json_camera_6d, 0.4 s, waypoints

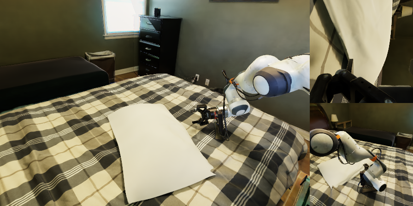R 236 93 1035, -97 20 14, -24 -85 -47, 88. Camera 747, 6 -86 -51
{"arm": {"position": [0.236, 0.093, 1.035], "rotation": [-0.027, 0.489, -0.872, -0.241, -0.850, -0.469], "gripper": 0.088}}

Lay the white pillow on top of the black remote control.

{"arm": {"position": [0.185, 0.119, 1.067], "rotation": [-0.039, 0.510, -0.859, -0.174, -0.850, -0.496], "gripper": 0.088}}
